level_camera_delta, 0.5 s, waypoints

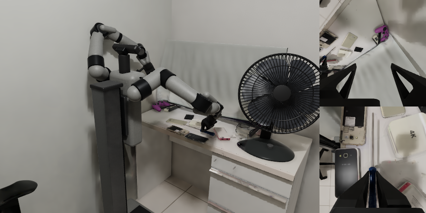R 287 682 1413, -37 87 31, 64 0 77, 17. L -46 385 1665, 34 84 43, -31 -33 89, 89. Camera 715, 0 34 94, 100 0 0

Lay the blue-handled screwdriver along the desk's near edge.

R503511500500499499494
